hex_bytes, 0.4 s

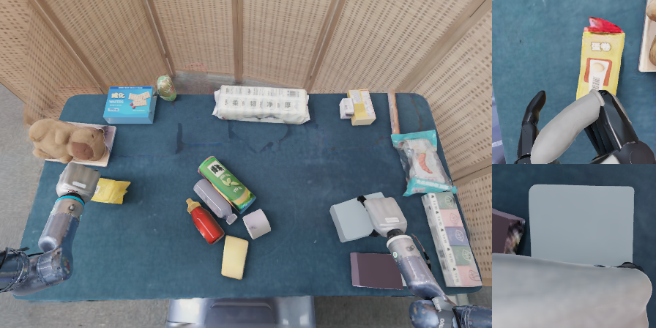R 355 794 133, -25 96 -8, -26 1 97, 80, tips -31 86 125, -50 154 132, -43 84 83, -61 79 76, -73 80 61. L -454 721 189, -27 95 -15, 7 17 98, 84, tips 20 81 133, 32 154 141, 29 76 82, 46 81 73, 59 83 56. Camera 858, 0 93 36, 100 0 0

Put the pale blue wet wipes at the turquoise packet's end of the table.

7808049487ED80184D1168008008008008008008008008008008008008008008008008008008008008001CE800800800800800800800800800800800800800800800
